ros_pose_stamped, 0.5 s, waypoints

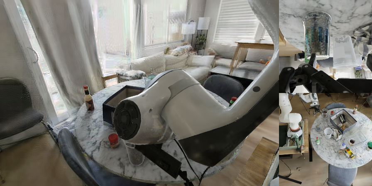R 338 153 148, 16 -76 -63, 99 16 6, 88. Camera 117 507 506, 71 -54 -45, -61 -79 -3
pose: {position: {x: 0.3385, y: 0.1529, z: 0.1480}, orientation: {x: 0.596, y: 0.677, z: -0.258, w: 0.345}}
gripper: {position: 0.0881}

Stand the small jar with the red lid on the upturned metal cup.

pose: {position: {x: 0.5180, y: 0.2965, z: 0.1647}, orientation: {x: 0.768, y: 0.625, z: -0.091, w: 0.100}}
gripper: {position: 0.0698}
